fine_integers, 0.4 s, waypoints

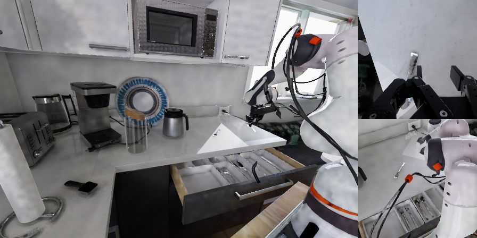R 556 -479 69, 10 -22 -97, 28 94 -19, 50. Camera -39 530 437, 82 -48 -32, -49 -87 4
55573,-47871,6865,4114,29635,-3172,4979

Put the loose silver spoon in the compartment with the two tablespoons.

60855,-56396,5465,7195,28389,-1020,4988
